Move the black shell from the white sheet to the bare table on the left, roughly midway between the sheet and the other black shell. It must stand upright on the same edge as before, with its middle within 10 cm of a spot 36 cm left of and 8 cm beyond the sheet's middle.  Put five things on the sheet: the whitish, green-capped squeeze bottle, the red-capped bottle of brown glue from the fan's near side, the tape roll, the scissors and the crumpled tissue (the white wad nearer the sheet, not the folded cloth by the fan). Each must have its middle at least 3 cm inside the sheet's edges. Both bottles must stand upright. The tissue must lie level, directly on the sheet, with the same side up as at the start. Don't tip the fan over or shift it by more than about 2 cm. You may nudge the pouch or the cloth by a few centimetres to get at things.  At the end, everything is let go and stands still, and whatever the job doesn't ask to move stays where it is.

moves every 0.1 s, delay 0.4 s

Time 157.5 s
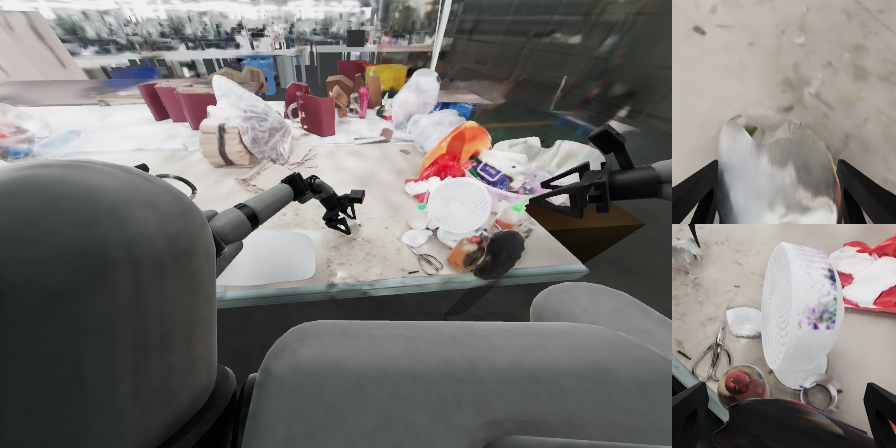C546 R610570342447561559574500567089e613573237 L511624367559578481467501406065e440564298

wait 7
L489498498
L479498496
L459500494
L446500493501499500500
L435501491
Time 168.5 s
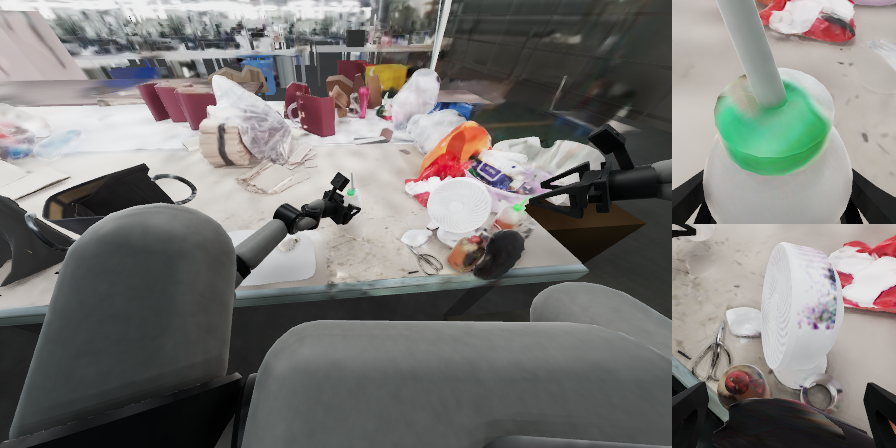C546 R610570342447561559574500567089e613573237 L507612382573536558563500422062e430582277

L430502488500489502490e476483469
L436504486500490501490e480484471
L443506485500492501490
L445508483499493501490
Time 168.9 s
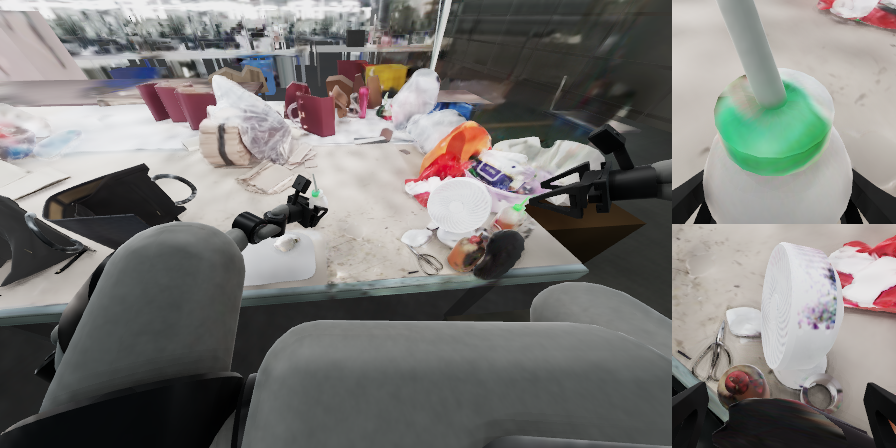C546 R610570342447561559574500567089e613573237 L477611379561536570576499434062e418577265

L443507483499493501490
L444510481500495502490
L446515478499497502490
L447520475497497502490
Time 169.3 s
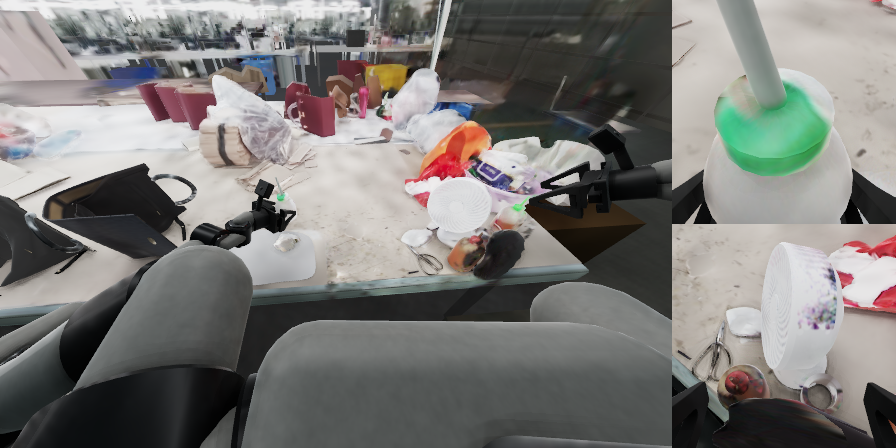C546 R610570342447561559574500567089e613573237 L453611374552536578583499445062e410569255

L449520475498497501490e503510474
L459521477e507519476
L464520481498497500490
L473515488
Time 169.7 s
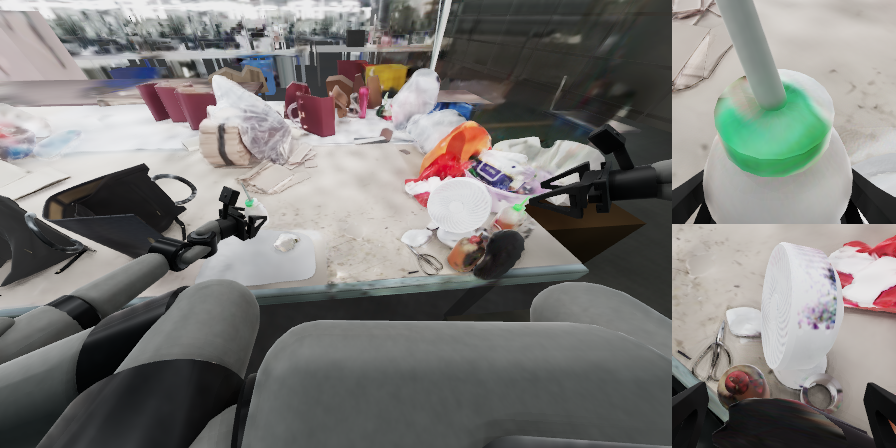C546 R610570342447561559574500567089e613573237 L430612368547535581587501450062e406564247

L479510494
L490511497
L496514500e502505505
L498505502e502505503
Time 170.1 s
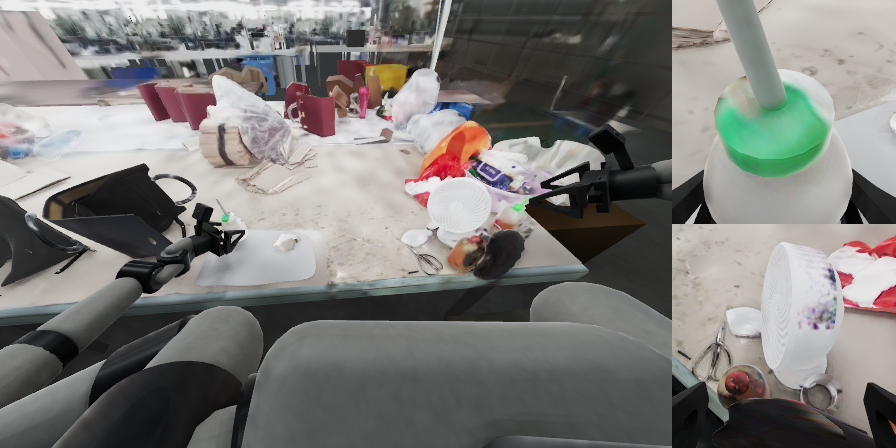C546 R610570342447561559574500567089e613573237 L416620361544537582588498453062e407568241

L497494504
L497496502
L498497501
L498497501
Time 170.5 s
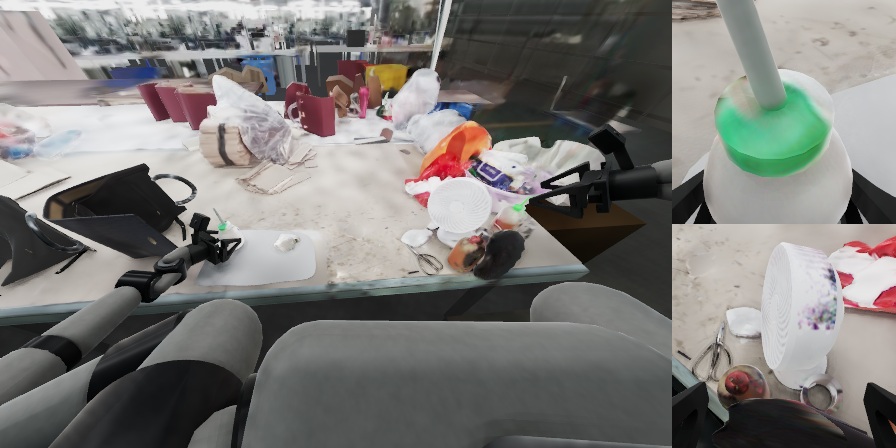C546 R610570342447561559574500567089e613573237 L414626360545536582588498453062e407569241

L498498500
L498498500
hold
hold
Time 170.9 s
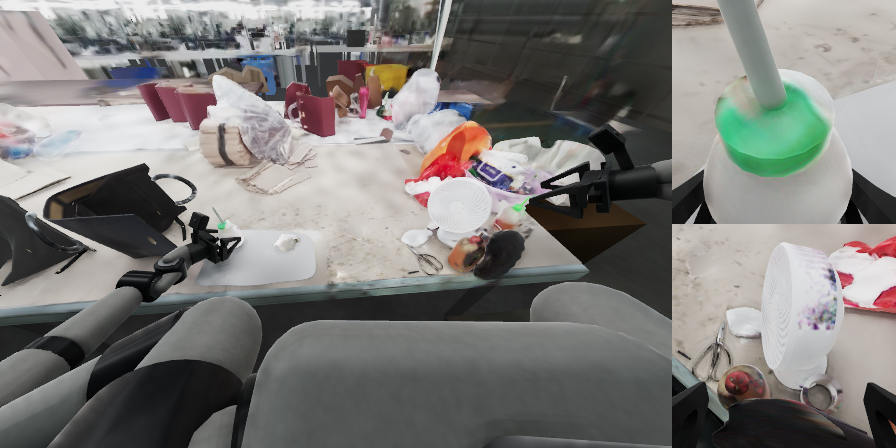C546 R610570342447561559574500567089e613573237 L414625360545536582588499453062e408570241

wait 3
L500499500500500500524
L500499500500500500524
L500499500500500500521
hold
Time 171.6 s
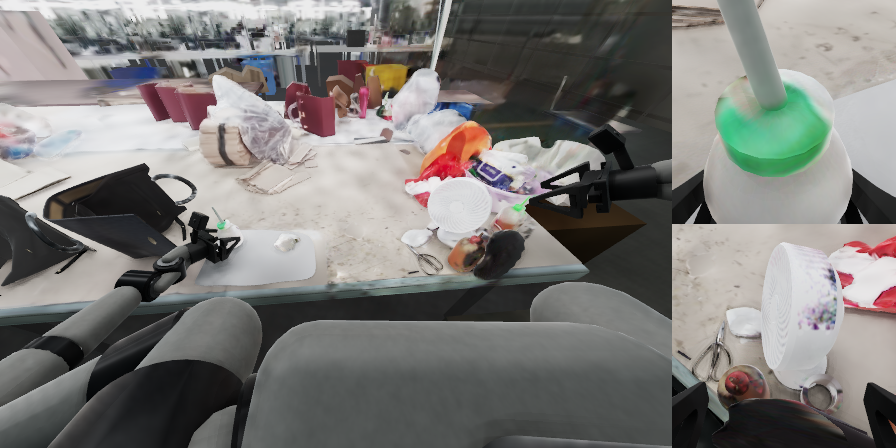C546 R610570342447561559574500567089e613573237 L413625360544536582588500453062e408569241

hold
hold
hold
L495493490
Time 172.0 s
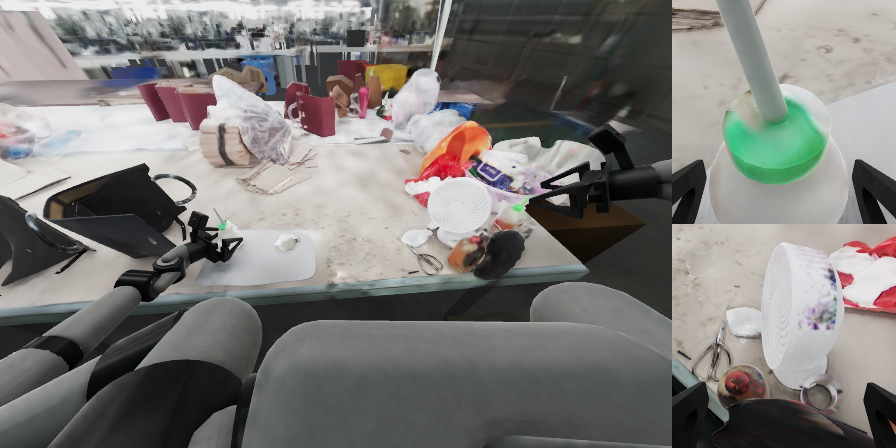C546 R610570342447561559574500567089e613573237 L413625360544536582588500452084e408569240

L489486480
L491484469499500499500
L495489462499501497500e521523456
L507486469504502495506e525527463
L519479480510503495506
L539468490517508495500
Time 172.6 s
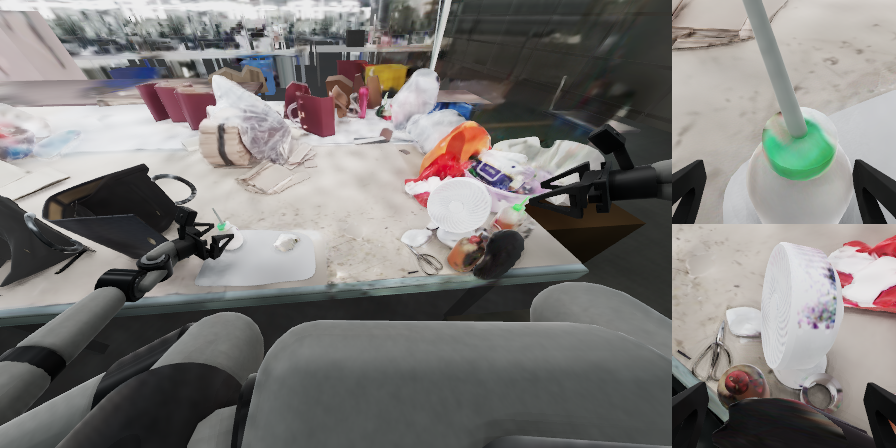C546 R610570342447561559574500567089e613573238 L409616356544535583587505452084e410572233

L549461495523511494500e524526489
L558464496521513493500e525529496
L557465497520513492500
L561471499514517496500
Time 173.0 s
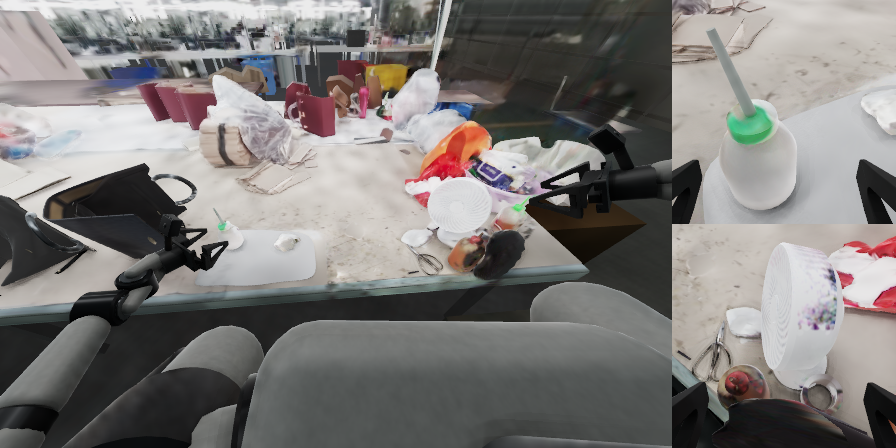C546 R610570342447561559574500567089e613573237 L413610347549525584586504449089e417579222

L566481499507519499500
L569490499501520502500e498503515
L570495499498521503500e496501520
L567499500496520505500
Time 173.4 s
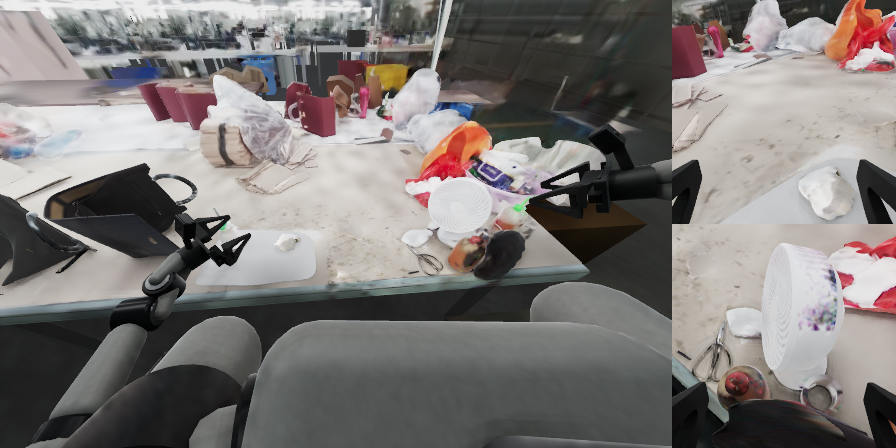C546 R610570342447561559574500567089e613573237 L439596345568495573573513433089e423587222

L566503500495521508500
L567505500495521510500
L565506501495521512500
L564507502495521514500
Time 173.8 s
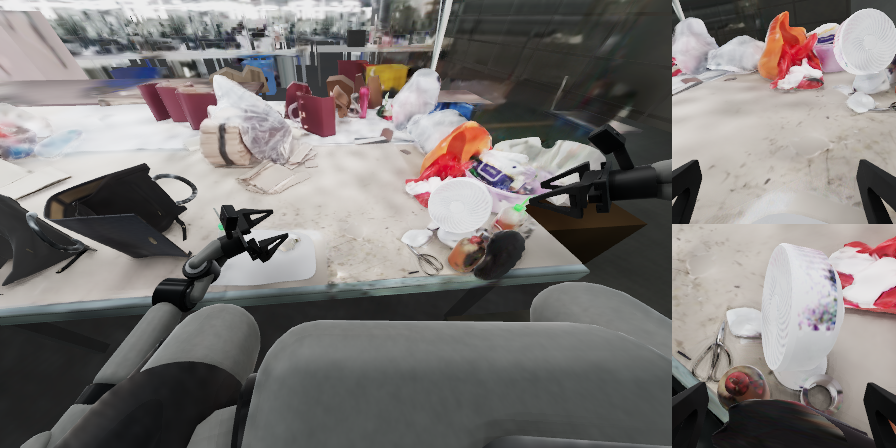C546 R610570342447561559574500567089e613573237 L468596344586499551551514415089e421587230

L562507504496521515500
L560506506498521515500
L561506507499520515500
L564505507500521515500
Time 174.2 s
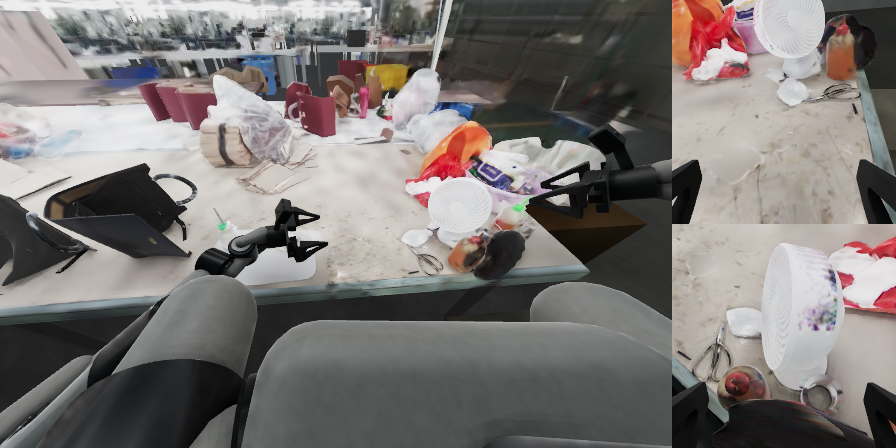C546 R610570342447561559574500567089e613573237 L496602342596519520519510402089e417583248

L565506506501521515500
L565505506503521515500
L565505504503522514500
L559503504503519512500
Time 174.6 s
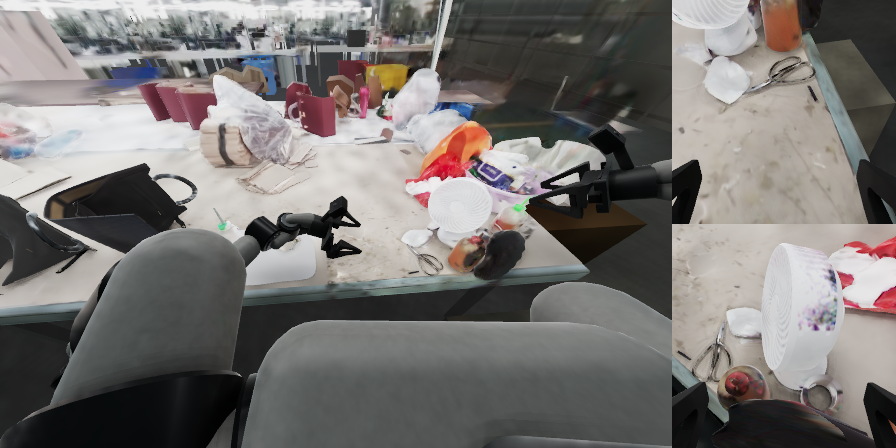C546 R610570342447561559574500567089e613573237 L521610342590542490486505401089e427583270

L553502503504517510500
L539500501504513507500
L528499500503509504500
L518498500502506503500
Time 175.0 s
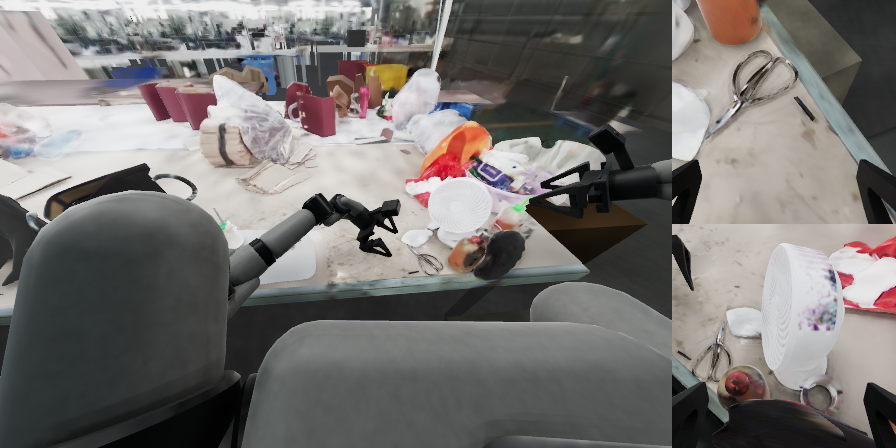C546 R610570342447561559574500567089e613573237 L545616343572560467457502410089e446580290

L512500500501504503500e512487510
L511499499501504502500e509486509
L511498500501503501500
L510495500
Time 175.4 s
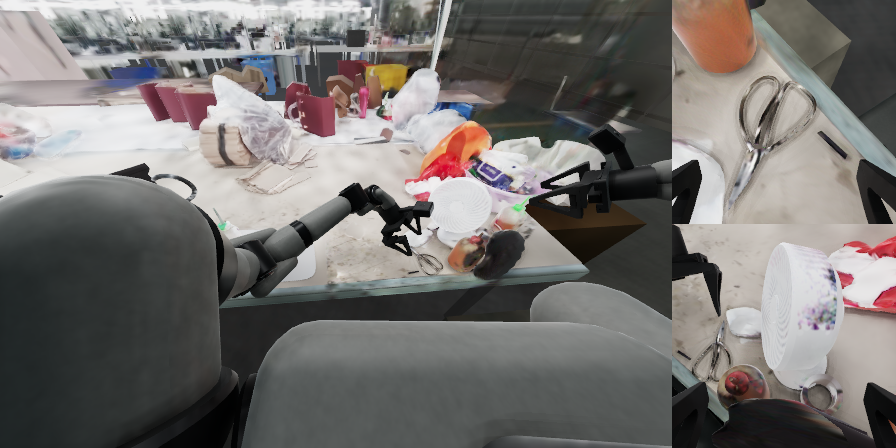C546 R610570342447561559574500567089e613573237 L557618343562568460445501416089e459576299

L507496498
L502498499
L502499499
L502498499
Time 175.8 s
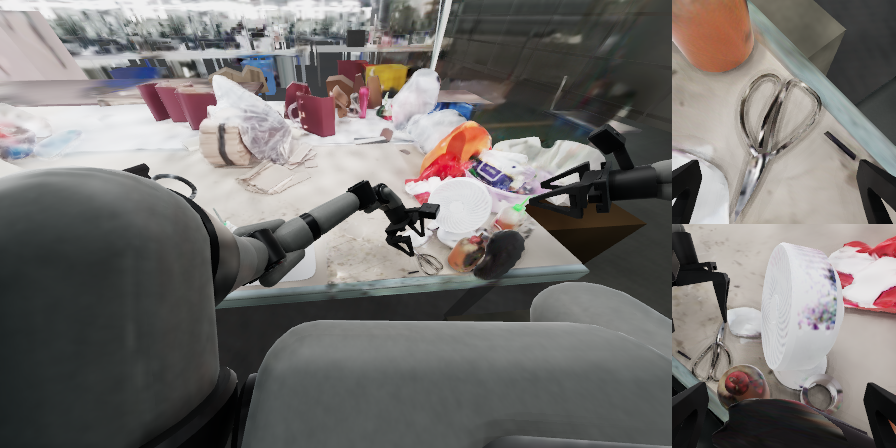C546 R610570342447561559574500567089e613573237 L559618343558570458442500419089e463573302

L502498499
L502498500
L501498500
hold
L508505496501501500500
L515512491501503501500
L521517486501503502500
L523517485501502501500
L519515487
L515513489
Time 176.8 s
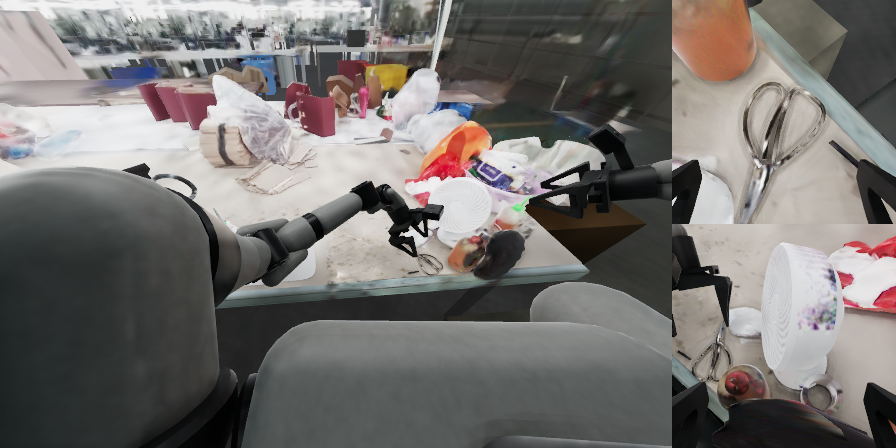C546 R610570342447561559574500567089e613573237 L562621342556571458440500420089e465574302

L511510492
L509509493
L505507497
L502506499
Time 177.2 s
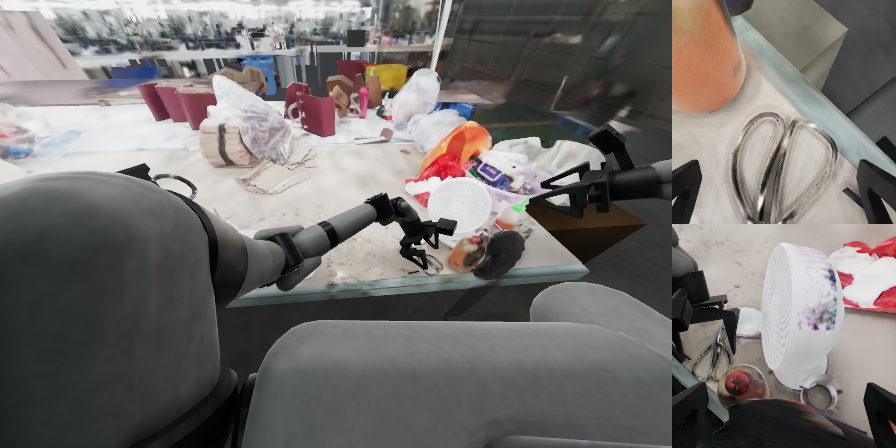C546 R610570342447561559574500567089e613573237 L570628336555572458439500421089e471575301

L500505500
L500504500
L500502500
hold
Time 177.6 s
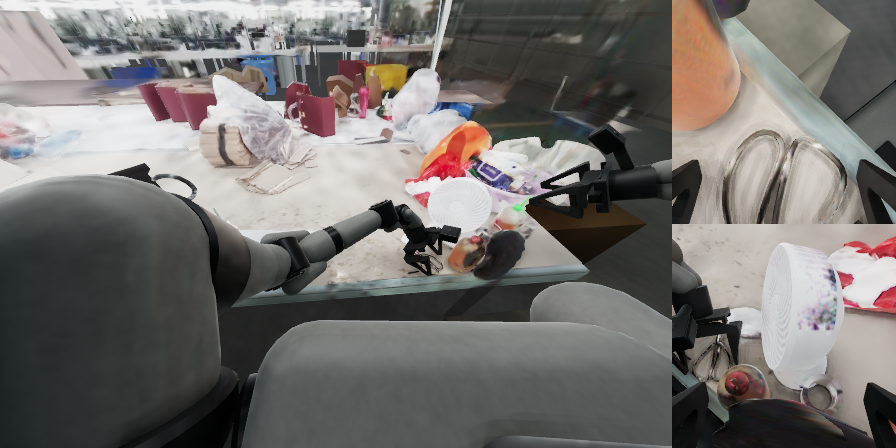C546 R610570342447561559574500567089e613573237 L572631335555572457439500421089e473577300

L501500501500500500460
L501499501500500500460
L500500501500500500460
L499500501500500500460
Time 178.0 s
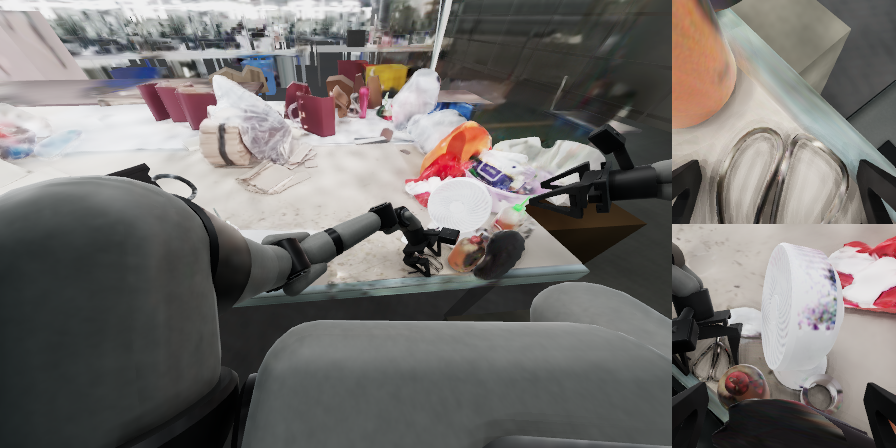C546 R610570342447561559574500567089e613573237 L572632334555572457439500421089e473577300

L499500501500500500460
L499500501500500500460
L492494498
L484489495
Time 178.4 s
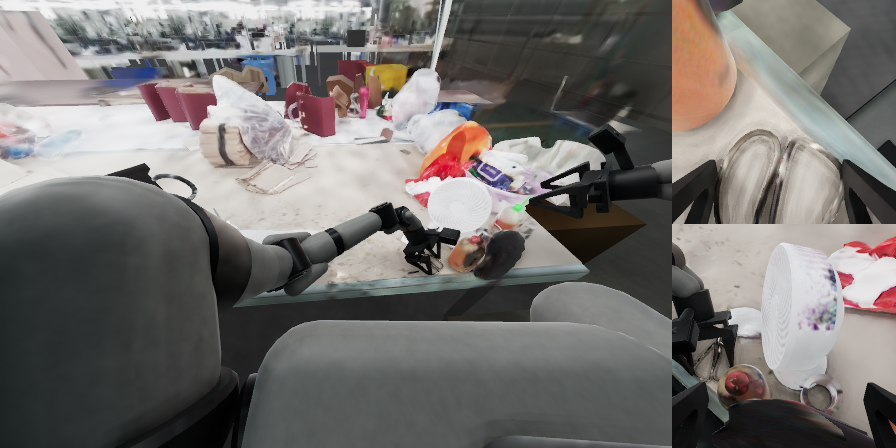C546 R610570342447561559574500567089e613573237 L572632334555572457438500421070e474577300

L475484495
L470482498
L474485499
L481487499
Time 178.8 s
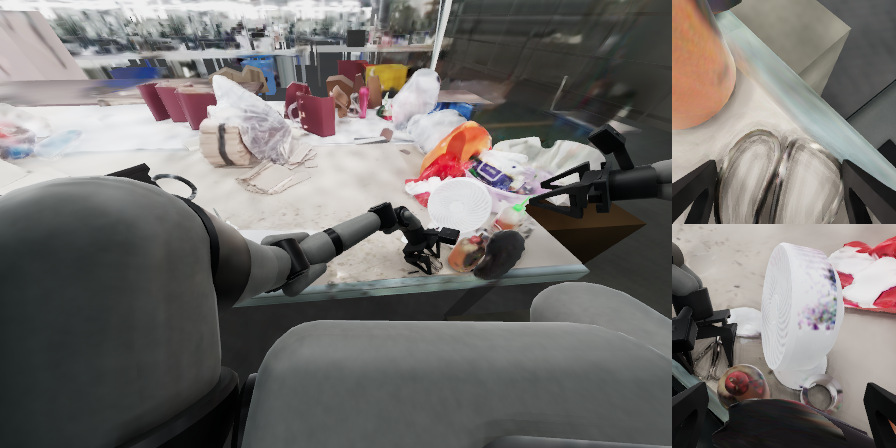C546 R610570342447561559574500567089e613573237 L570631334555572458438501421070e470577300

L491492498e491491502
L498493499e497492503
L502494498
L502496498
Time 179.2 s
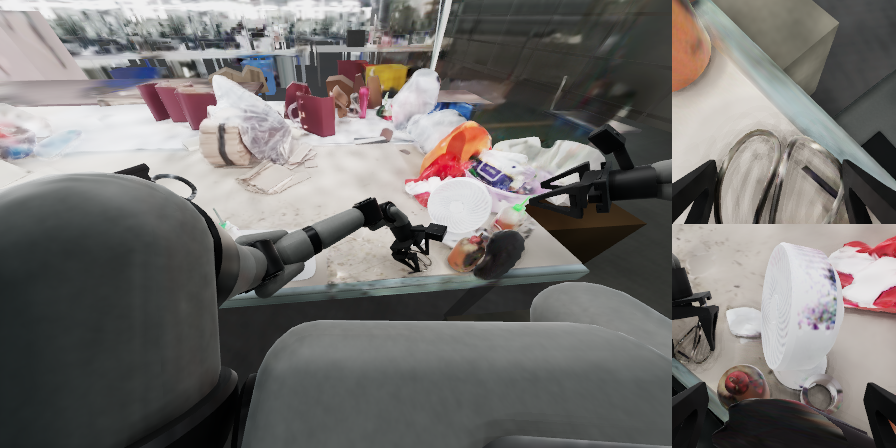C546 R610570342447561559574500567089e613573237 L559627334555572458439501421070e461576299

L502495498
L502496498
L501496499
L501497499
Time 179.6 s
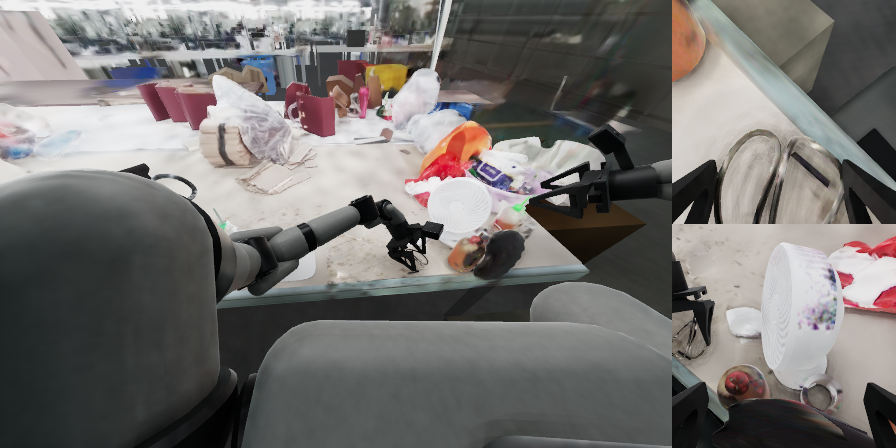C546 R610570342447561559574500567089e613573237 L558626334555572458439500421070e459575299

L501497499
L500498499
hold
hold
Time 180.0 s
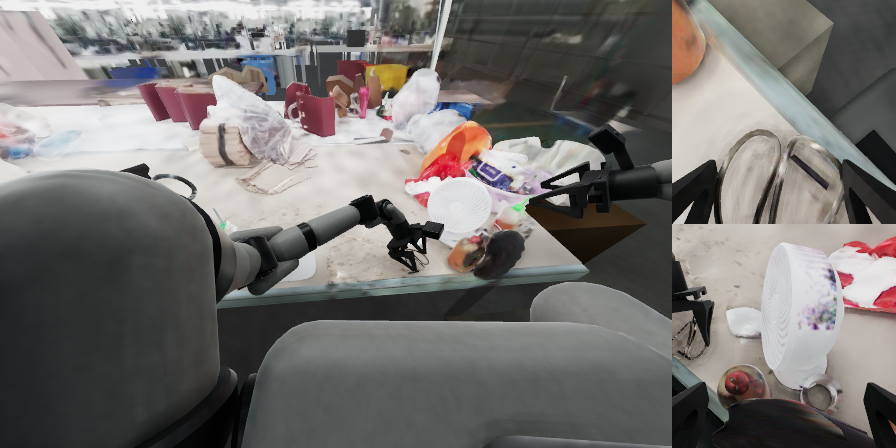C546 R610570342447561559574500567089e613573237 L559625334555572457438500421070e459575299

hold
L491499499
L481498498500499500490
L460499497500498501490
L445501497500497501490
L432502497501496501490
L427501496501496501490
L425501493500497501490
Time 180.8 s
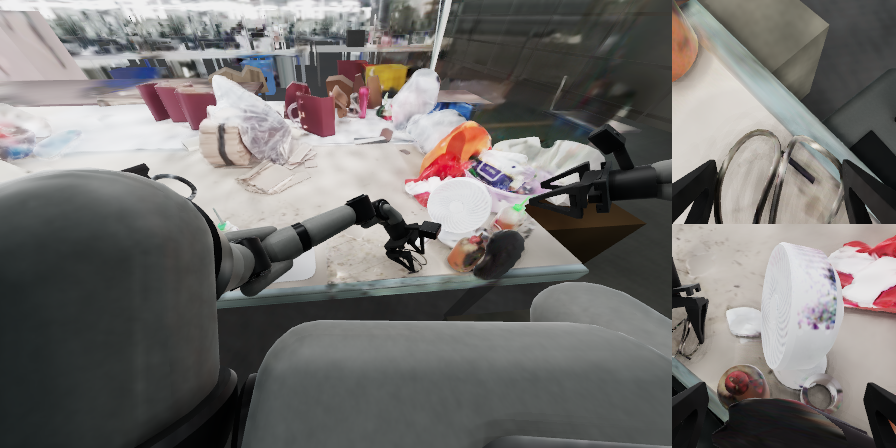C546 R610570342447561559575500567089e613573237 L553624331556571457438501421070e451573297

L425501494500496501490
L425501494500496501490
L425501494500496501490
L427501494500495501490
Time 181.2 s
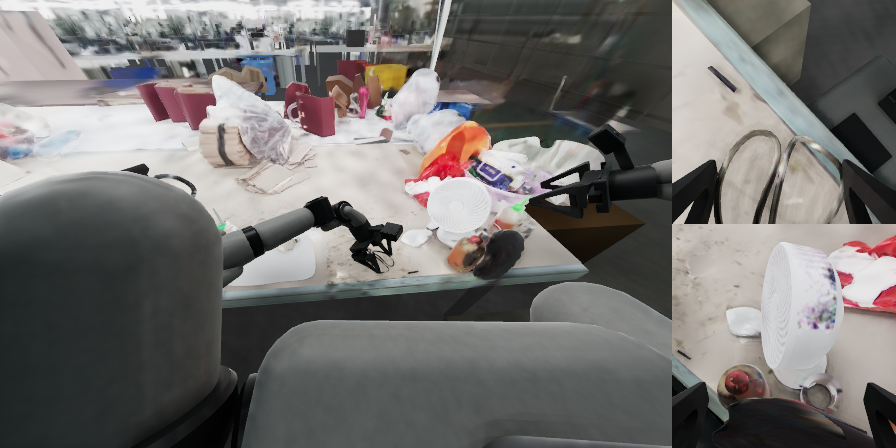C546 R610570342447561559574500567089e613573237 L525623330557572460442501419070e432567288

L429501494500494501490
L434501494500493501490
L437501496500493501490
L438502498499492501490
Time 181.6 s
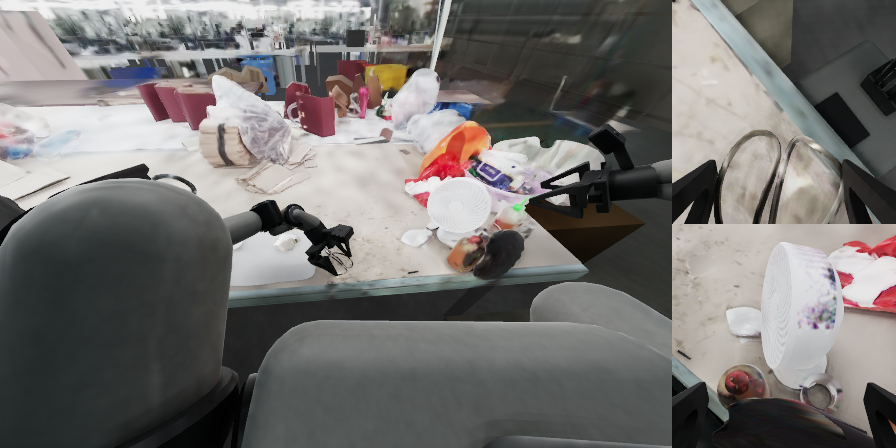C546 R610570342447561559574500567089e613573237 L496623329559572464447502415070e417557277

L438502499499491501490
L439502499499490501490
L439502500499489501490
L447503500500490501490
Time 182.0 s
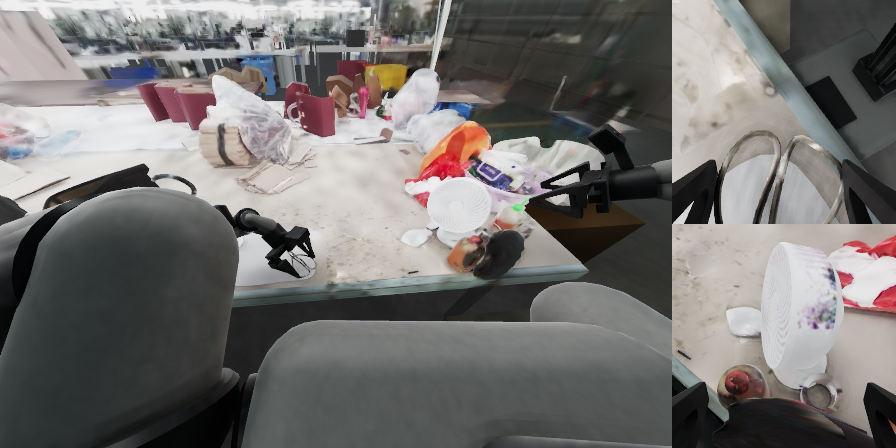C546 R610570342447561559574500567089e613573237 L471623327563572470455502411070e409547269

L455503499500492500490
L468506498499494500490
L476509498499496500490
L489513497
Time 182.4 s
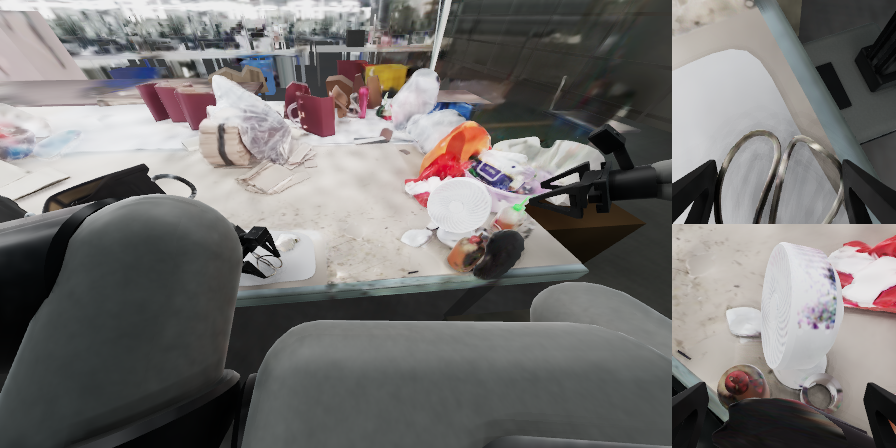C546 R610570342447561559574500567089e613573237 L450623328566572478467501406070e407542265

L495517498
L502512497
L500505497
L498500498
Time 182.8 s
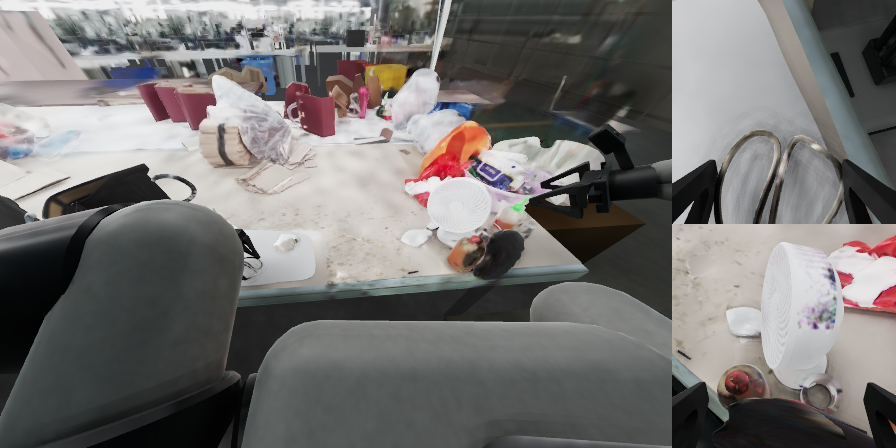C546 R610570342447561559574500567089e613573237 L437627329568572484477501403070e407543264

L497499498
L497500498
L497500498
L497499498
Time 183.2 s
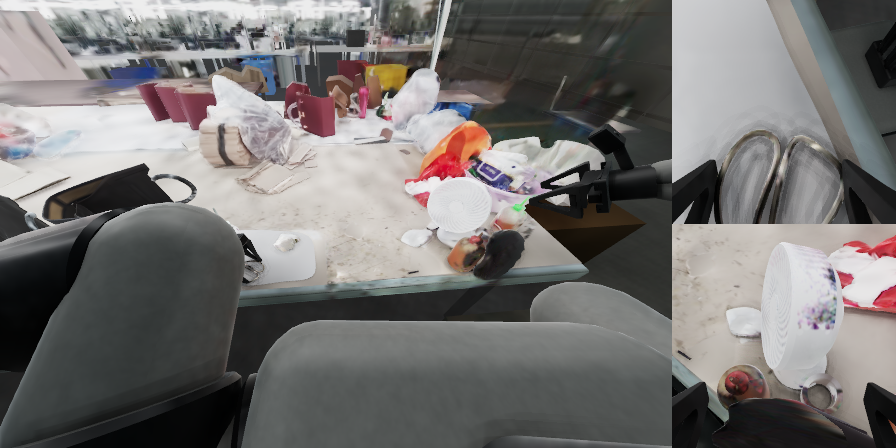C546 R610570342447561559574500567089e613573237 L439630329569571484476501403070e407546264

hold
hold
hold
hold
R505507504499500501488 L500499500500500501520
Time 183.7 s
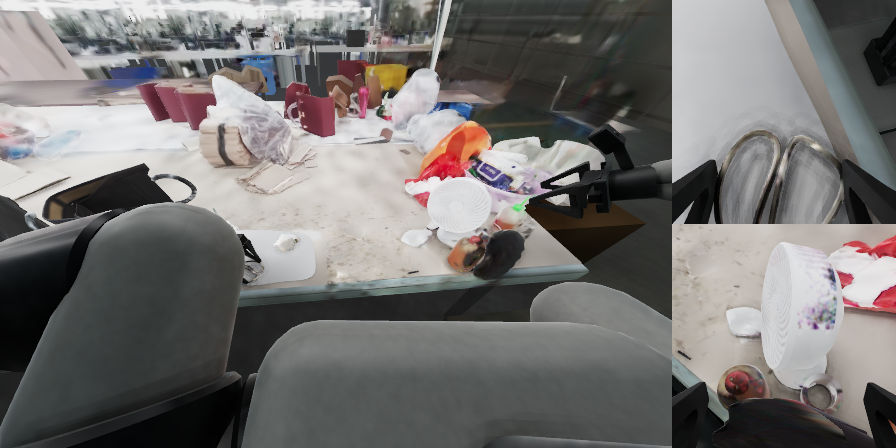C546 R610570342447561559574500567089e613573237 L438630328568571483475501403070e407546264

R509516508498501503488 L500499500500500501520
R518531515497502506495 L500499501500499500517
R524539520497503507500
R528544522495504508500 L493489502
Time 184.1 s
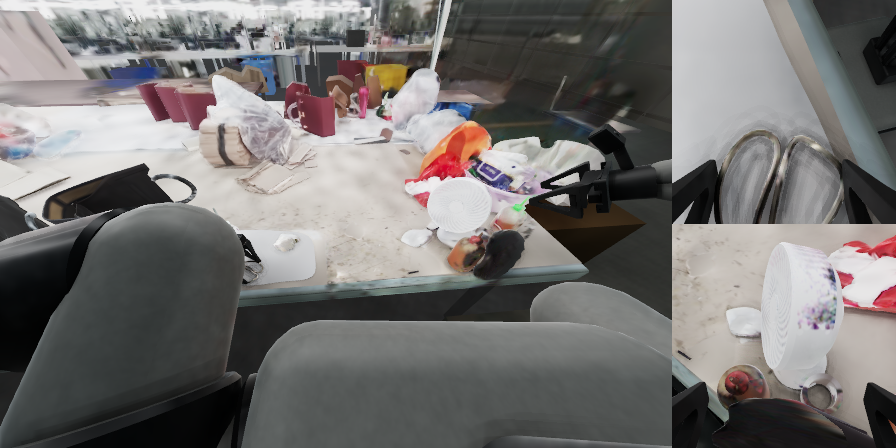C546 R610570343447561559574501567082e613574238 L438630328568572483475501403071e407546264

R528543524495504507500 L485479504
R524535522491504502500 L483468509501497505500
R520528518487504499500 L485464512501494510500
R513514515483503495500 L496462514501490516500
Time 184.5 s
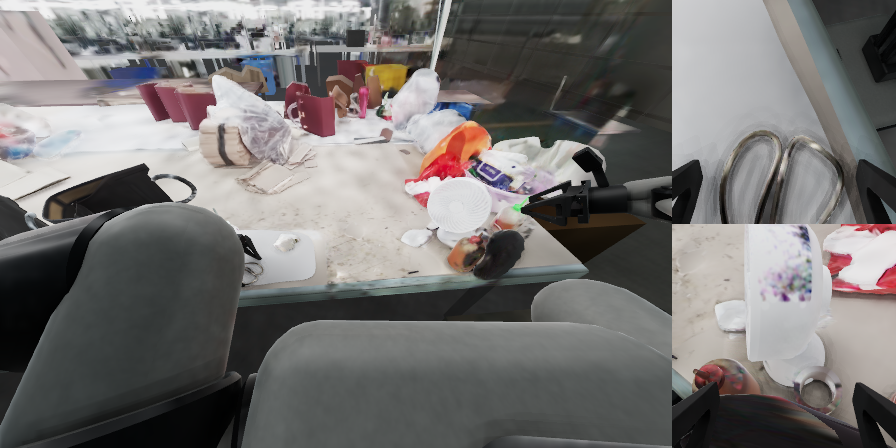C546 R618588349441558556575515564076e614572242 L437629328568572483475500403088e407543264

R511507511480503492500 L502463515501488520500
R506499508480502491500 L502461515501488523500
R506492507481501491500 L498459516500486523500
R502489507483500493500 L490457515499483520500
